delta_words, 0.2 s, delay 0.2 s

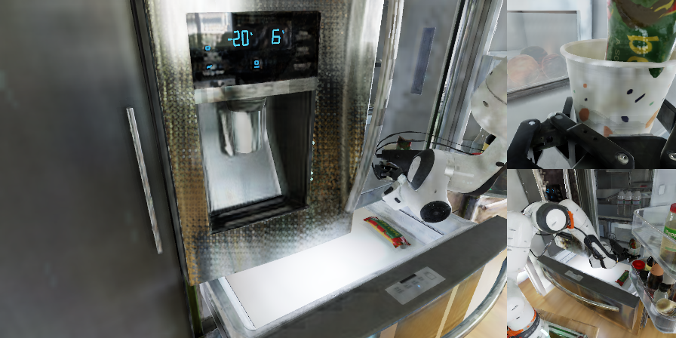R 477 452 950, 14 9 99, 99 0 -14, 88. Camera 500, -1 43 90, 100 3 0

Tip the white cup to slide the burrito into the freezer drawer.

R left 5 down 3 away 3 tipnear 1
